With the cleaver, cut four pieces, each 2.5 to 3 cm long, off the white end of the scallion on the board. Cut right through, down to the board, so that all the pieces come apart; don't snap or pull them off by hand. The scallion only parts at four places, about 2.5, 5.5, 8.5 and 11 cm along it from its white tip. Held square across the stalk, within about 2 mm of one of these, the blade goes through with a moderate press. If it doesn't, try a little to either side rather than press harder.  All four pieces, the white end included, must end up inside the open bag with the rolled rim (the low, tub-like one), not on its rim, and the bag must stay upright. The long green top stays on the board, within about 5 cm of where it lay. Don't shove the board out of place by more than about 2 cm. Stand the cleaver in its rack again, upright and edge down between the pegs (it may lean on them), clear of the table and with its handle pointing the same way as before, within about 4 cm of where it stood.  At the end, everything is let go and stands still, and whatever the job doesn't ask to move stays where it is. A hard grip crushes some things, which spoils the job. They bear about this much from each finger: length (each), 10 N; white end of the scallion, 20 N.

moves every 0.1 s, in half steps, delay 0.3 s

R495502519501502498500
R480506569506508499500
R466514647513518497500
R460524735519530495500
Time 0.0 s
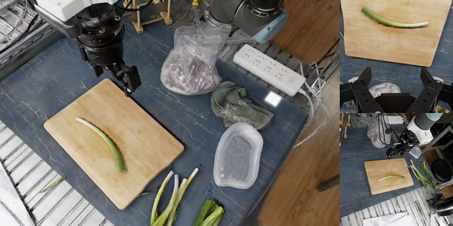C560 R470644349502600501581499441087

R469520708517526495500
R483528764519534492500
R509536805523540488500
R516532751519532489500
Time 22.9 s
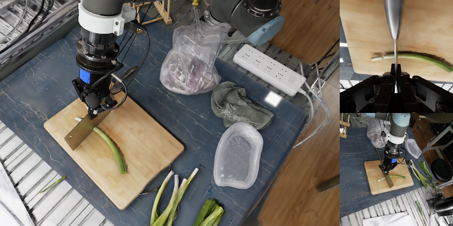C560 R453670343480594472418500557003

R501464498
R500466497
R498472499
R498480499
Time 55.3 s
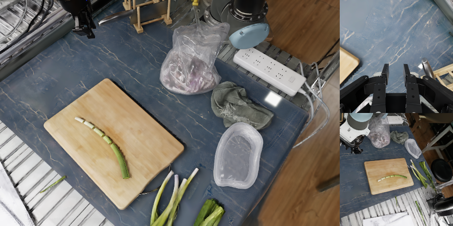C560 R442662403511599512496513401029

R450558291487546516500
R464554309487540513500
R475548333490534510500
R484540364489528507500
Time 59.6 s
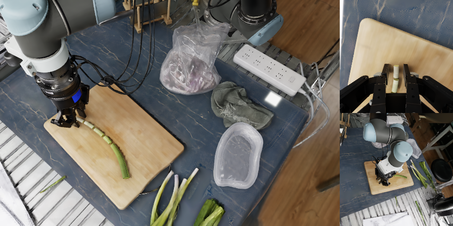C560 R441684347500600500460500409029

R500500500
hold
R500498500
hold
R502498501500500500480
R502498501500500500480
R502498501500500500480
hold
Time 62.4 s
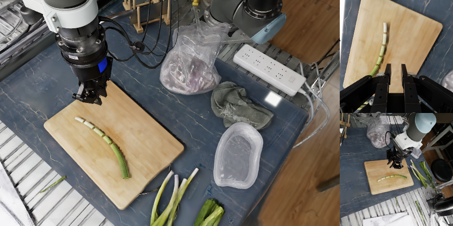C560 R461654347500600500462500407021

R502496501
hold
hold
hold
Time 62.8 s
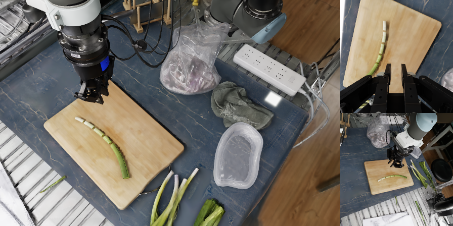C560 R462653347500600500462500407021

hold
R490510500500500500510
R483520499500502500510
R474528500500502500510
R470536499501504498510
R467538499
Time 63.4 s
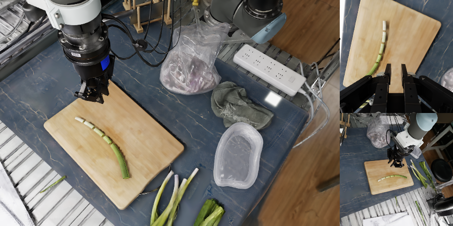C560 R461653348500600499462499408021

R466540498501504498500
R466540498500506500500
R468534498
R470536499
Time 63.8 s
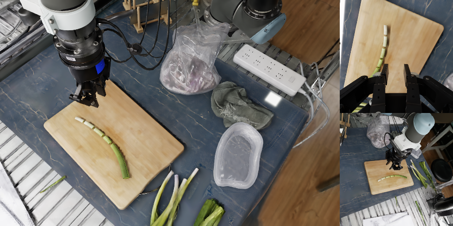C560 R458657348500600500461500408031

R470538499
R469538501
R467540499
R467540499
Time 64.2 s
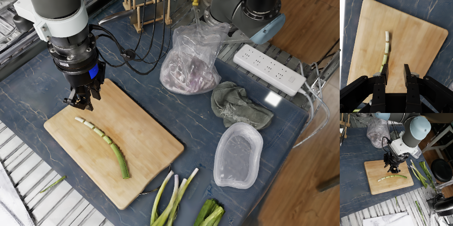C560 R454661347500600500459499409031

R466540498
R466540498
R470536499
R472538500
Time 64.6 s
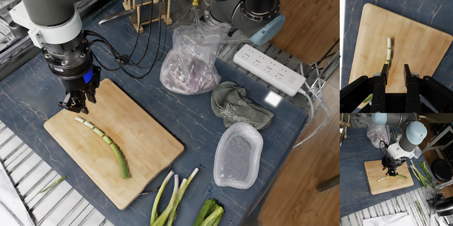C560 R450665347500600500459499409031

R473540499
R473542499
R474546500
R474546500
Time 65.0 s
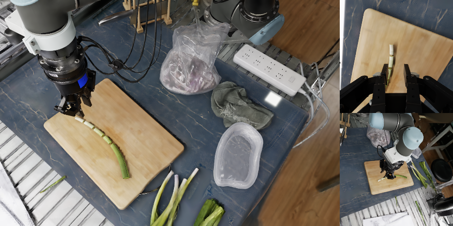C560 R446669347500600500459499409031

R474548500
R479542501
R483542499
R487544500
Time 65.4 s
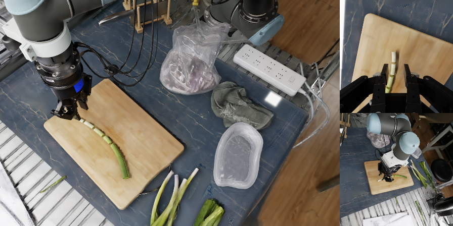C560 R443674347500600500459499409031

R493536499
R496534499
R497532500
R500528500
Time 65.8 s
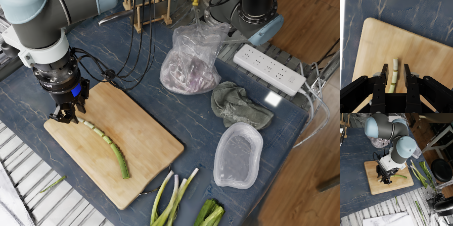C560 R441678347500600500459499409031

R500526500
R500520500501500498479
R500514500501500498479
R500510500501500498479
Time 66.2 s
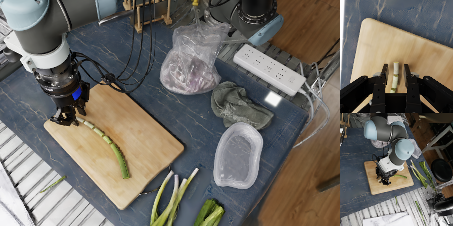C560 R441682347500600500459499409031

R500506500
R500504500500500500488
hold
hold
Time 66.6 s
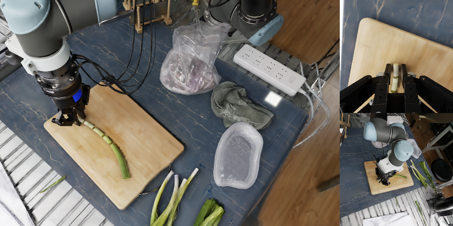C560 R441683347500600500459500409010

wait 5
R497478500
R494456501
R512420502
R526390500
R560372499499496502500
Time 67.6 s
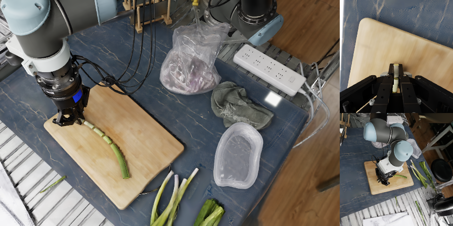C560 R441683347500600500459500409010

R590364500
R615360500499494502500
R596392502
R604392502
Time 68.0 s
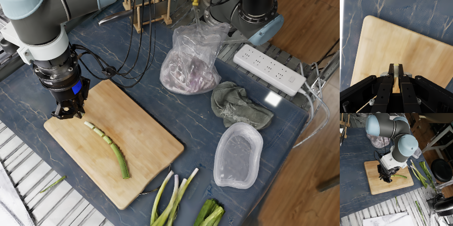C560 R445671347500600500459500409010

R576422502
R556444501
R533466501
R517480501
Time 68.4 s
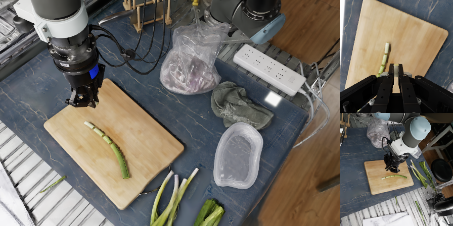C560 R458657347500600500461500408010

R506488499
R498494499
R494500498
R493504499
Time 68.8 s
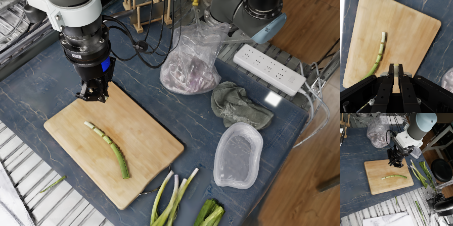C560 R462653348500600500461500408010

R493506499
R494506501
R494506501
R497506500
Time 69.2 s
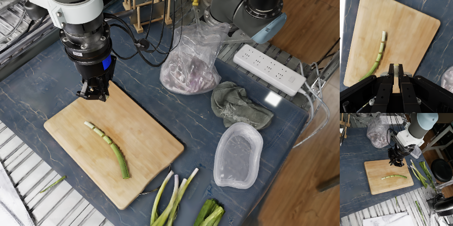C560 R462652347500600499461499408010

R500504500
hold
hold
hold
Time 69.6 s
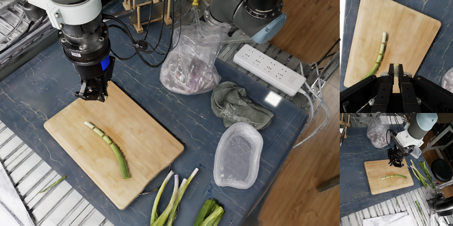C560 R461653347500600499461499408010

hold
R522504489501498498500
R571514460501496498500
R645528422501492498500
R731546388500488500500
R703538404500490500500
R762548400499488502500
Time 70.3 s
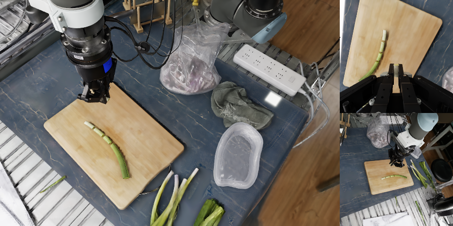C560 R466654345500600500462500407010

R702536431499490502500
R758546435499488502500
R697534456500490500500
R747542465500490500500
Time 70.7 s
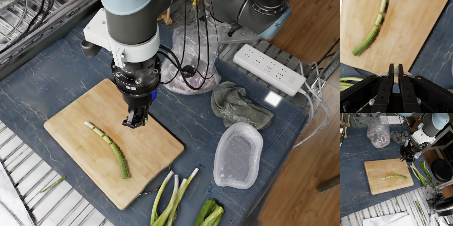C560 R494660332500600500467500406010

R767548481500488500500
R718538491500490500500
R711536503500490500500
R665528509499492502500
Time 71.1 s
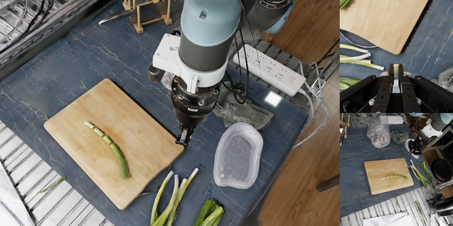C560 R522665326500600500471500404010

R616518509
R572510506
R539504503
R517500501
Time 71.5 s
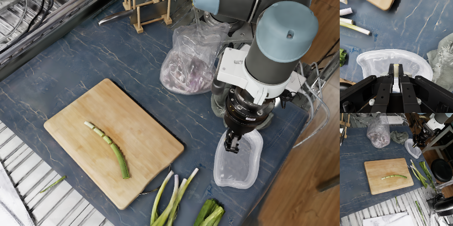C560 R546670326500600501475501403010

R507498501
hold
R496498499
R493498499
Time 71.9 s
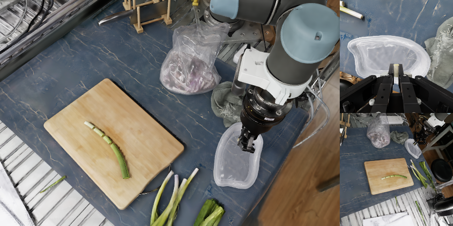C560 R551671327499600500476500403010

R493500499
R493500499
R496500499
hold
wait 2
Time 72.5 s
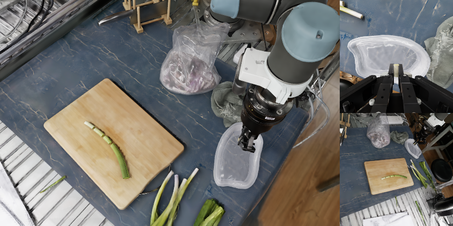C560 R551670327499600500476500403010

R501526498
R501572498
R503596500
R503586503
R503562503
R503538503
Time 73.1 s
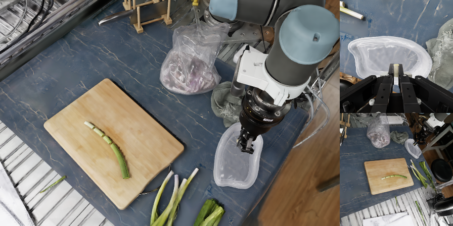C560 R551675326499600500476500403010

R503520503
R502510501
hold
hold
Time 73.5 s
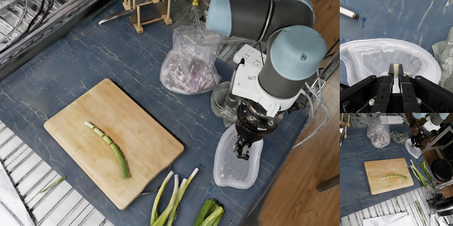C560 R551682327499600500476500403010

R500494500
R500494500
R500494500
R498494499
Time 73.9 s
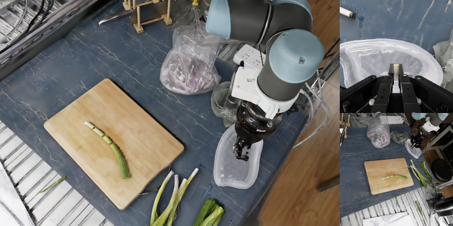C560 R551683327500600500476500403010

R498494499
R498496499
hold
hold
R500500500500500500516
